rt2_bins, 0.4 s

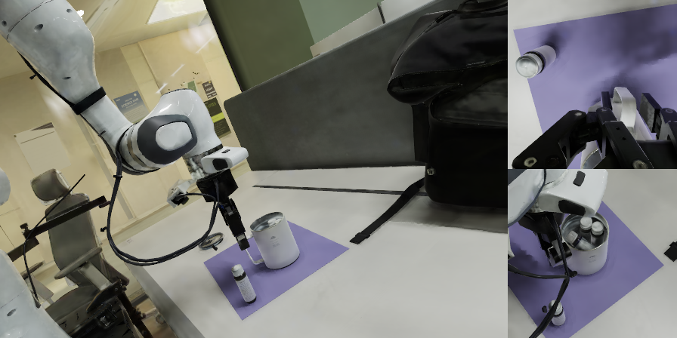R 430 -68 86, -1 -1 -100, 35 93 -2, 36. Camera 174 -697 364, 48 85 -20, 76 -52 -38

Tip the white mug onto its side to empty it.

0 129 128 120 128 128 128 151
